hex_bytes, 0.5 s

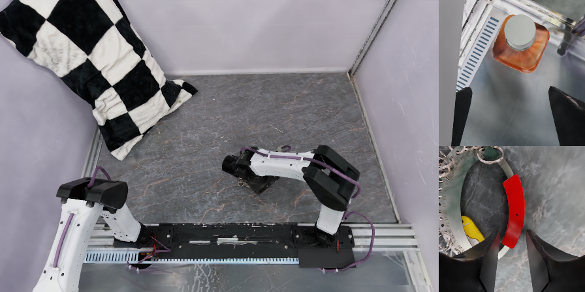R 118 936 350, 40 87 27, 56 0 -83, 32. L -420 746 -151, -66 64 -40, -47 7 88, 86. Camera 956, -3 88 48, 100 3 0

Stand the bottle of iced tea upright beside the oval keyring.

8027FF7FE8027F7804A1D7E77728B966874B900000
